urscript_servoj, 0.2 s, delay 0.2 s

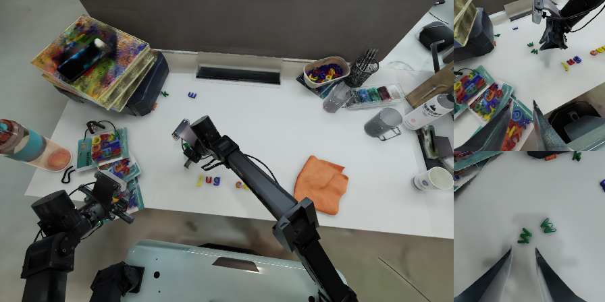R joints 45 145 130 -35 -11 -15, 433 169 39, 29 56 -77, 89 -46 0, 35. L joints 28 49 36 -37 33 44, 250 316 131, 70 -27 -66, -44 -89 -11, 32. Camera 157 11 739, 36 4 -93, 8 -100 -1
servoj([0.7861, 2.5393, 2.2675, -0.6179, -0.1970, -0.2603]) # right
rq_move(154) # right
servoj([0.4859, 0.8575, 0.6226, -0.6472, 0.5787, 0.7640]) # left
rq_move(163) # left

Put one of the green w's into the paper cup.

servoj([0.8002, 2.6025, 2.3729, -0.6448, -0.1735, -0.2303]) # right
rq_move(151) # right
rq_move(164) # left
